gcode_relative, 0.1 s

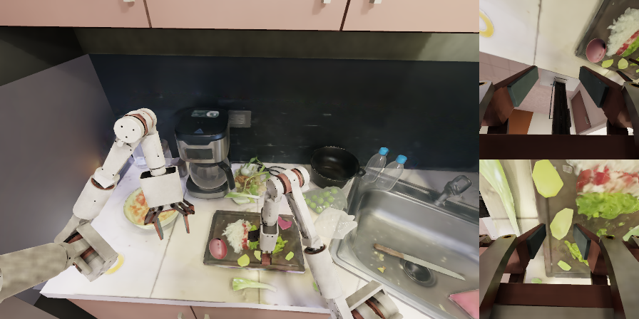R 427 -77 187, 0 -1 -100, 100 -7 0, 44. L 421 181 326, -25 -8 -97, 28 -96 0, 63. Base. Camera 112 1 843, 77 0 -64, 1 -100 0

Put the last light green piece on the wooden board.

T1 G91 G1 X-4.5 Y-0.3 Z14.3 A0.6 B0.0 C-3.3 S43.3
T2 G91 G1 X0.0 Y0.0 Z0.0 A0.0 B0.0 C0.0 S63.5
